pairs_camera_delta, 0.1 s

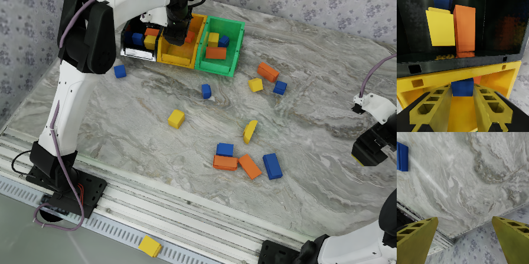R 401 30 625, 1 45 90, 82 -51 25, 92. L -62 -307 872, -4 9 99, 23 -97 10, 30. Camera 704, 0 -44 -90

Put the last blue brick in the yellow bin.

R: position x=+0 y=+0 z=+0 grip=+1 | L: position x=+2 y=+9 z=+12 rotation rx=-1.3 ry=+0.9 rz=+0.1 grip=-11
